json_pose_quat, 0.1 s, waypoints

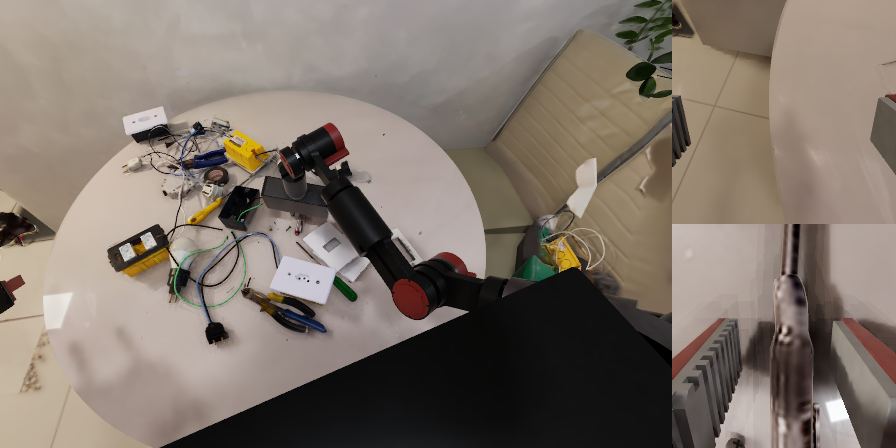R 583 -127 17, 34 -9 -93, -50 -86 -10, 32. L 541 448 131, 76 -1 -65, -1 -100 1, 70. Base. Head -22 55. Camera 104 -25 658, 53 -22 -82, -38 -93 0
{"right": {"position": [0.583, -0.127, 0.017], "rotation": [0.004, -0.947, 0.266, -0.180], "gripper": 0.032}, "left": {"position": [0.541, 0.448, 0.131], "rotation": [0.007, 0.909, -0.003, 0.416], "gripper": 0.070}, "base": [0.000, 0.000, 0.000], "head": [-0.384, 0.959]}

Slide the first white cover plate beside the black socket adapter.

{"right": {"position": [0.575, -0.126, 0.065]}, "left": {"position": [0.541, 0.447, 0.131], "rotation": [0.010, 0.908, -0.001, 0.419]}, "head": [-0.383, 0.956]}
